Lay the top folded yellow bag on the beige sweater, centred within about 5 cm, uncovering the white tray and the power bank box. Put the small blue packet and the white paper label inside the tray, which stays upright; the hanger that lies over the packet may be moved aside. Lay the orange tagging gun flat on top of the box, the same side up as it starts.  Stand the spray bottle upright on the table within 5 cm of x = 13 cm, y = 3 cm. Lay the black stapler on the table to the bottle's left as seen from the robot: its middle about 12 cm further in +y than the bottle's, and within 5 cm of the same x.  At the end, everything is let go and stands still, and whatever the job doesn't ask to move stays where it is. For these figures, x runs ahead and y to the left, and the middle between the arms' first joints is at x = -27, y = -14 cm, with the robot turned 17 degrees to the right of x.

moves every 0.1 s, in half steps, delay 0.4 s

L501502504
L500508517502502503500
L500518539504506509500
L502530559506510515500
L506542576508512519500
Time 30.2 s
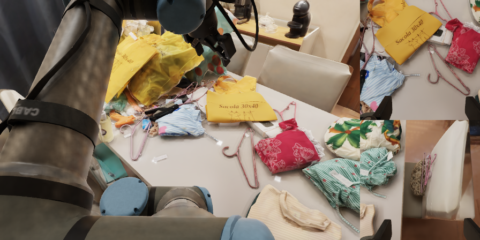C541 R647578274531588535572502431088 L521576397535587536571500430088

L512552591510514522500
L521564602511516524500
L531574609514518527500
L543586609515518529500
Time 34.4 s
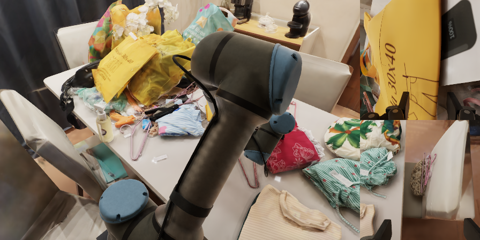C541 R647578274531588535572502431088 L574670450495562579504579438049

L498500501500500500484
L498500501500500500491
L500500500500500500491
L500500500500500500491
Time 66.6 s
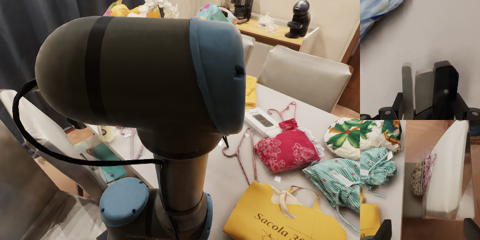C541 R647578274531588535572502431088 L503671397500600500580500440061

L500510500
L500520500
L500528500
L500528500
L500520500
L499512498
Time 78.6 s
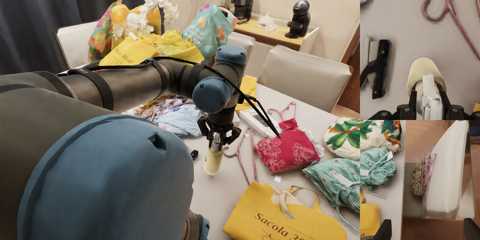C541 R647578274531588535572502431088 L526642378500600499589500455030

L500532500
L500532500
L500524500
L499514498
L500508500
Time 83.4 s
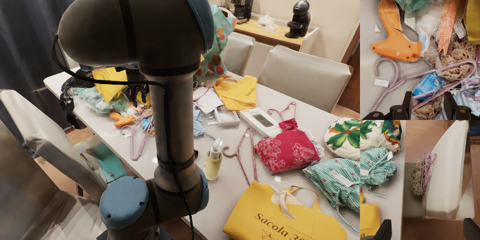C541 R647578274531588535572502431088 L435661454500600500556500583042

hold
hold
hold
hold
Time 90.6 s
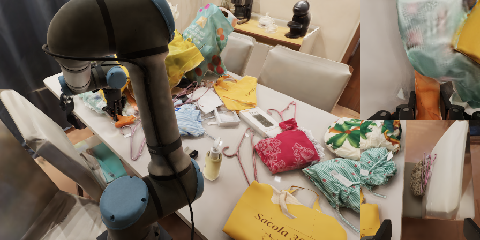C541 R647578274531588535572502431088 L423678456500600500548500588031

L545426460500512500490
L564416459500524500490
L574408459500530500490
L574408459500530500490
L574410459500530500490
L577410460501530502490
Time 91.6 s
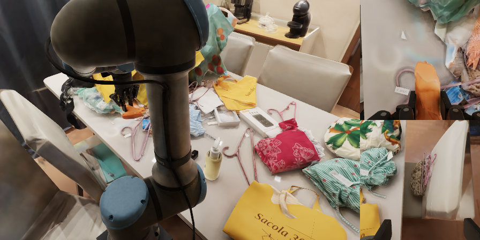C541 R647578274531588535572502431088 L444651443500600500569500572031

hold
hold
hold
hold
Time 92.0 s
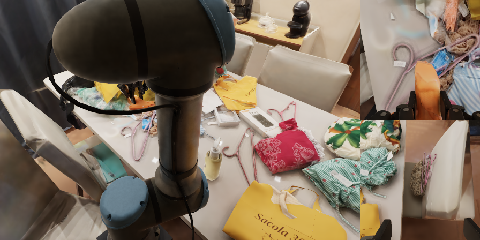C541 R647578274531588535572502431088 L453640437500600499578500563031

L508498512
L533498533502508499490
L574500566500516500490
L622504593500524500490
L668510611500530500490
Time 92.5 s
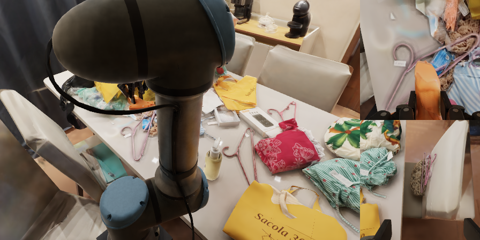C541 R647578274531588535572502431088 L453640438500600499578500563031

L713520614500534500490
L758532605500538500490
L795544584500540500490
L696534543500526500490
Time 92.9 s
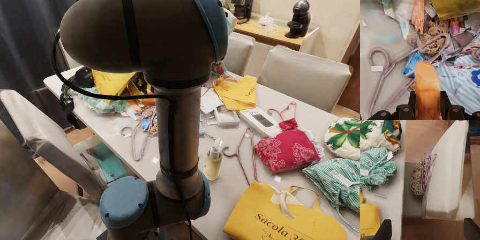C541 R647578274531588535572502431088 L472640453500600500585500552031

L708540520500526500490
L740550501498528501490
L712544498498526501490
L694548476498522501490
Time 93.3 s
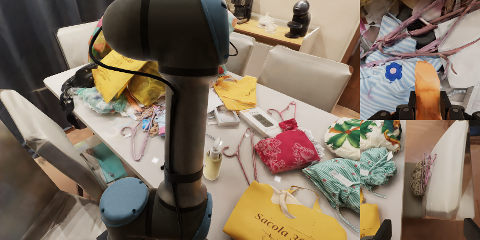C541 R647578274531588535572502431088 L520646469500600500595500531031

L701550457500524500490
L751564435500528500490
L688554435500522500490
L617536454500512500490
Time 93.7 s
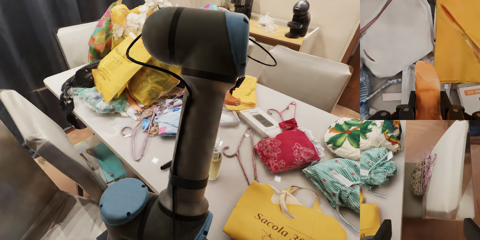C541 R647578274531588535572502431088 L553653469500600500598500517031

L550518478500506500490
L513504494
hold
hold
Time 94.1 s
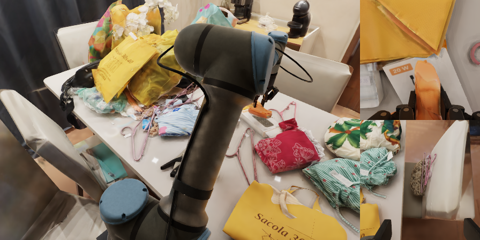C541 R647578274531588535572502431088 L591663458500600500600500502031

hold
L502512496
L502522496
L502530496
L501530497
L501524497
L501516497
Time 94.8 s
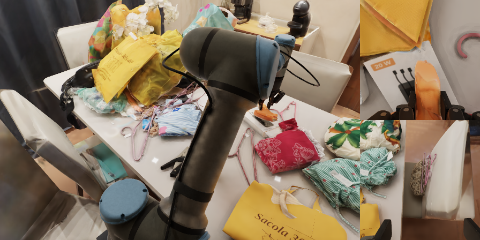C541 R647578274531588535572502431088 L592665458500600500600500502031

L502510499
L502510499
L500508500500500500518
L500504500500500500518
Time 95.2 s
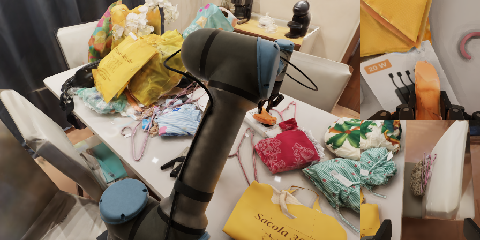C541 R647578274531588535572502431088 L592668457500600500600500502031

L499502498500500500518
L499502498500500500512
hold
hold
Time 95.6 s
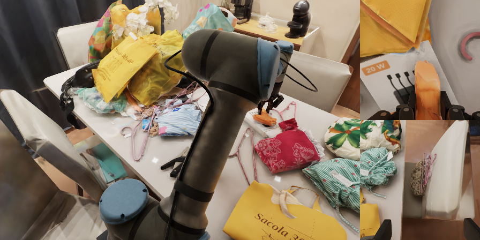C541 R647578274531588535572502431088 L593669457500600500600500502043

hold
hold
hold
hold
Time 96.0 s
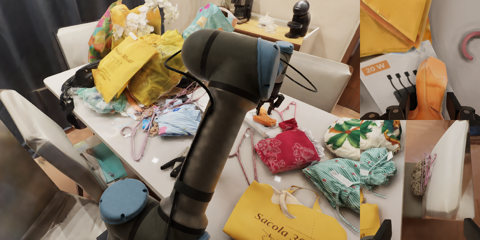C541 R647578274531588535572502431088 L592670457500600500600500502049

hold
L497470499
L496442498
L464420490500504500494
L434420485500506500494
L408420478500510500489
L407424477500510500494
L407426477500510500489
L407426477500508500494
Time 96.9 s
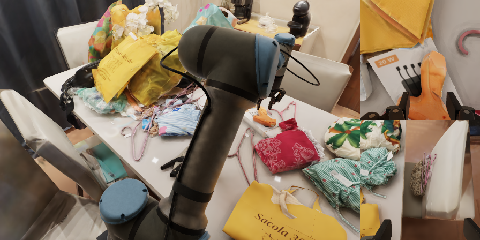C541 R647578274531588535572502431088 L587658455500600500600500500043

L407426477500508500489
L405426475500510500495
L441454485498506501495
L474480494
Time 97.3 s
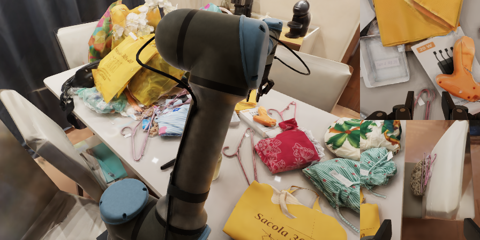C541 R647578274531588535572502431088 L570644451500600500600500494032

hold
hold
hold
L485506506
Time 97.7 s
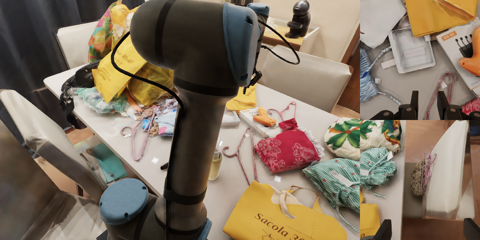C541 R647578274531588535572502431088 L558634448500600500599500490026

L440520515
L375538523
L314552523
L271566509
L247576484
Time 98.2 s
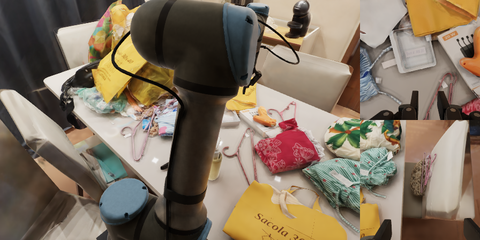C541 R647578274531588535572502431088 L555636449500600499599500490026

L241582454
L255584425
L281582403
L318576389
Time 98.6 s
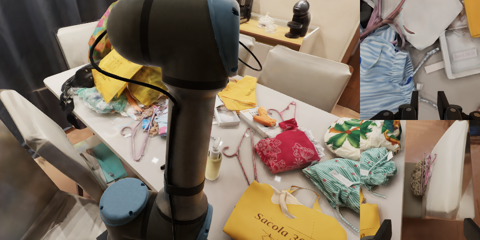C541 R647578274531588535572502431088 L516647451500600499599500490026

L359564393
L402550410
L443530442
L475514474
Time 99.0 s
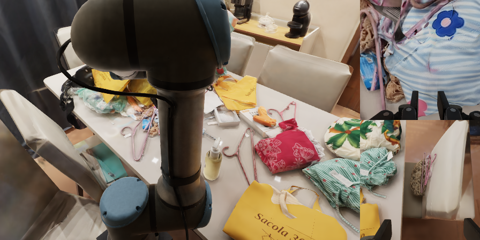C541 R647578274531588535572502431088 L472664432500600499599500490026

L494502495
hold
hold
hold
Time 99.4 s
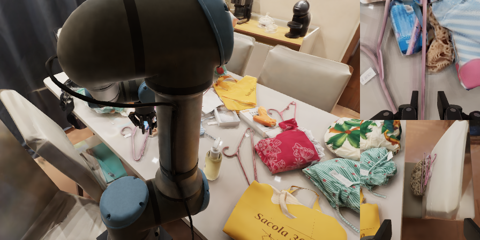C541 R647578274531588535572502431088 L462670422500600499599500490026

L498510501500502500500
L497520502
L497528499500504500500
L497528499
L499528498
L500530500
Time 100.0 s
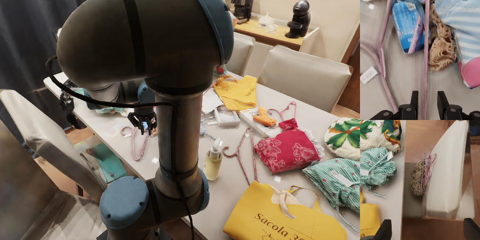C541 R647578274531588535572502431088 L462671422500600500599500489026

L499522498
L500514500
L500508500
L500510500
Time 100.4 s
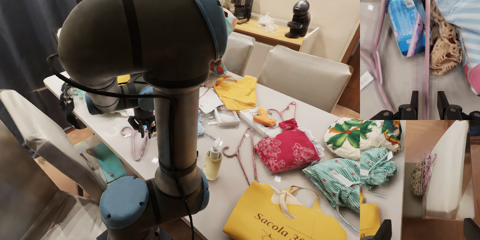C541 R647578274531588535572502431088 L461676422500600500599500488026

L501506497500500500473
L501504497500500500473
L501502497500500500474
L500500500500500500491
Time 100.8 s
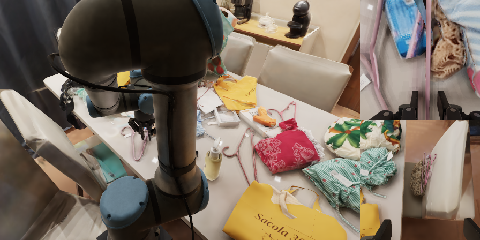C541 R647578274531588535572502431088 L461678422500600500599500488026

hold
hold
hold
hold
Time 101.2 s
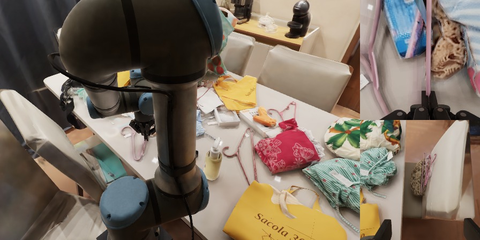C541 R647578274531588535572502431088 L461678422500600500599500488004

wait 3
L493476505
L487454506500496500496
L458438519502486499496
L432440527500474500496
L445462523500480500496
L477484509500492500496
hold
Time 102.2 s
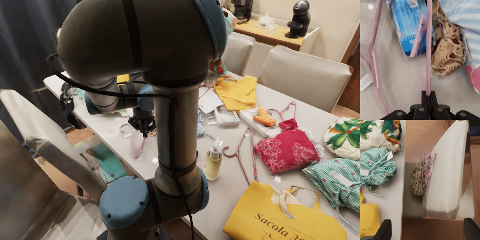C541 R647578274531588535572502431088 L457670424500600500600500493004

hold
hold
hold
L491506504500496500496
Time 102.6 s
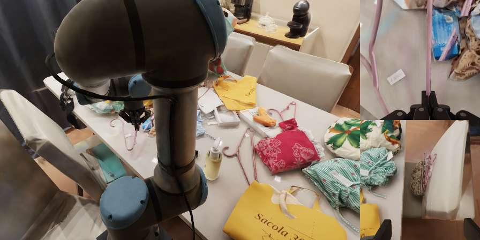C541 R647578274531588535572502431088 L452667426500600500600500499004

L483510507
L475516510500492500496
L476514511501494502496
L476514511500492500496
L476514511500494500496
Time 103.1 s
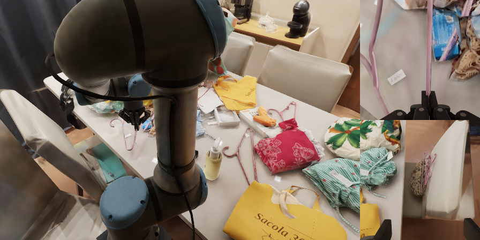C541 R647578274531588535572502431088 L451668426500600500600500501004

L473514511500492500496
L475516510500492500496
L475514510500492500496
L476516511500494500496
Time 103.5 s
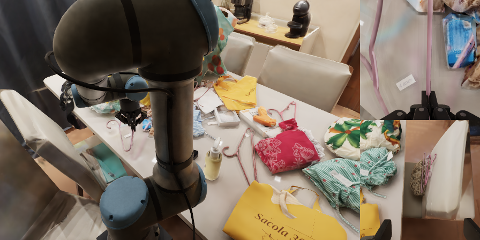C541 R647578274531588535572502431088 L446670428500600500600500505004

L482520510
L489526505
L496520501
L499514498
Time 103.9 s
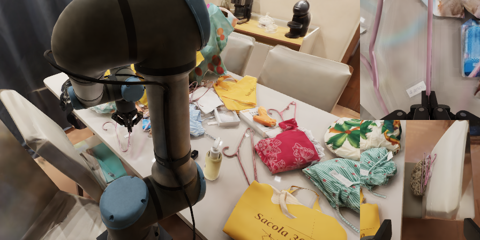C541 R647578274531588535572502431088 L442673430500600500600500509004

L500508500
L500510500
L500508500500498500514
L502504499500498500511
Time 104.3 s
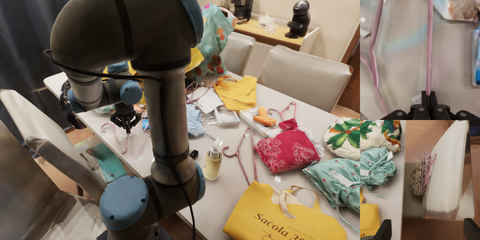C541 R647578274531588535572502431088 L441676430500600500600500510004

L502502499500498500511
hold
hold
hold
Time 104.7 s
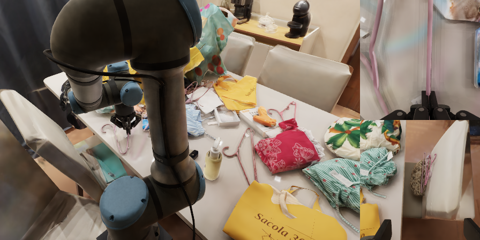C541 R647578274531588535572502431088 L441677431500600500599500511015

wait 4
L510478508
L517454515
L543436538500498500500
L563436554
L580438567500496500500
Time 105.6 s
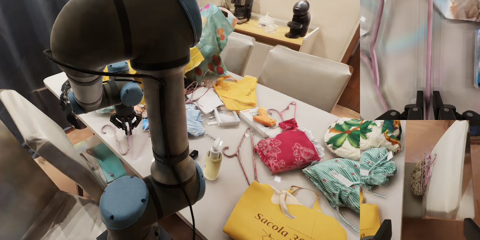C541 R647578274531588535572502431088 L441677430500600500599500511015

L578438565500496500500
L548460542
L521482517
L499500498
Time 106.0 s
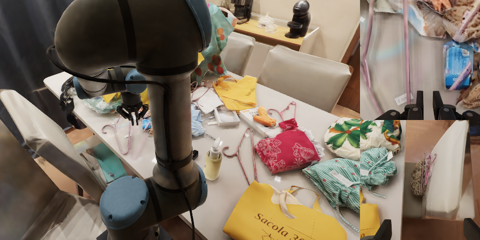C541 R647578274531588535572502431088 L453664440500600500599500513015

hold
L498510501
L501520504
L501530504500498500500
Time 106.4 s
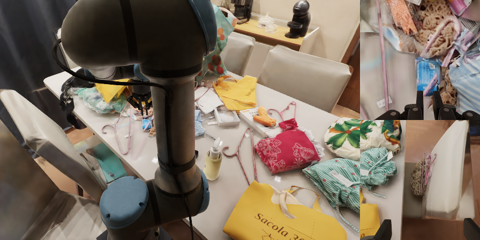C541 R647578274531588535572502431088 L458661444500600500599500513015

L502530503
L502530503
L504530502
L504532502500498500500
L502530503
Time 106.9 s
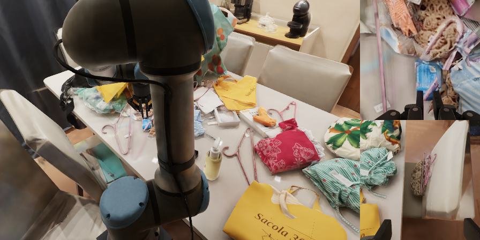C541 R647578274531588535572502431088 L458665445500600500599500514015

L502530503
L501528502
L503520501
L502512499
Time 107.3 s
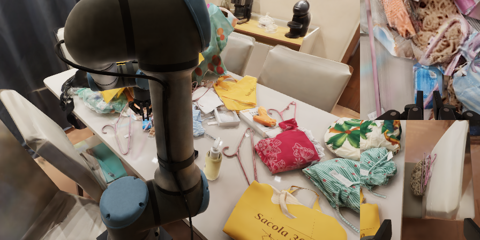C541 R647578274531588535572502431088 L458671445500600500599500515015

L502508499
L500508500
L500508500
L493504497
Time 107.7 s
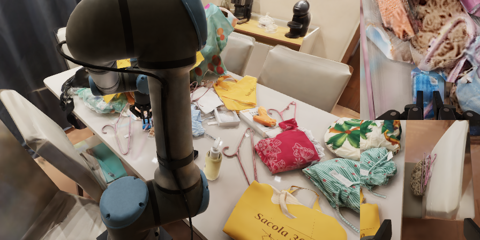C541 R647578274531588535572502431088 L458674446500600500599500515015

L488502493
L488502493
L489500495
L488500496
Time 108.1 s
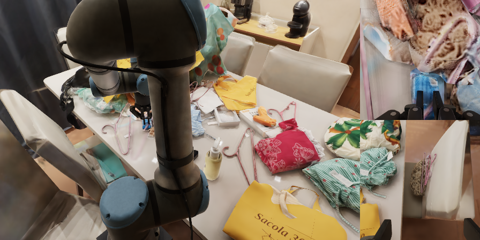C541 R647578274531588535572502431088 L458676445500600500599500515015

L487500495
L488500493
L488500493
L488500493
